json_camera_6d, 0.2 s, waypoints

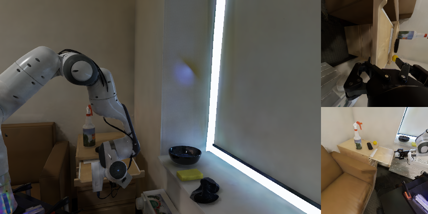R -271 366 1191, -29 32 90, -13 -95 30, 89. Camera 554, 3 -99 -16
{"arm": {"position": [-0.271, 0.366, 1.191], "rotation": [-0.949, 0.030, -0.313, -0.128, -0.946, 0.298], "gripper": 0.089}}

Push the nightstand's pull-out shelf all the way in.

{"arm": {"position": [-0.271, 0.366, 1.192], "rotation": [-0.949, 0.029, -0.314, -0.128, -0.946, 0.299], "gripper": 0.089}}
